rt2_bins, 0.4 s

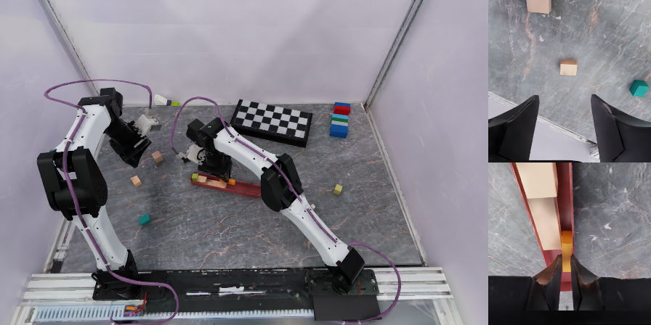R 347 38 40, 4 5 -100, 95 -31 2, 10. L 376 341 129, 16 -19 -97, -77 -64 -1, 59. Camera -189 -17 906, 57 -1 -82, -2 -100 0

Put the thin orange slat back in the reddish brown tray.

0 130 136 128 129 128 128 255 128 128 128 128 128 128 76
